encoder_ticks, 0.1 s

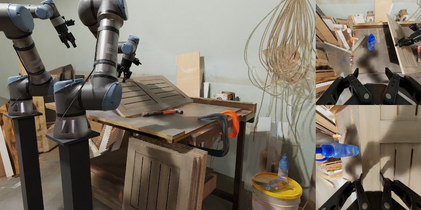R joints -54 -115 -88 -52 112 37, 590 85 206, -1 45 -89, 2 -89 -45, 58. L joints -44 -52 -111 -85 70 41, 374 357 432, 49 1 -87, 0 -100 -1, 88. Camera -423 -1141 301, 75 64 -18, 65 -76 0
1429,743,1050,1459,3324,2475,58,1543,1456,784,1082,2844,2518,88

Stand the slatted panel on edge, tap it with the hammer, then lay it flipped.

1429,745,1052,1461,3324,2474,18,1543,1456,784,1082,2844,2518,88
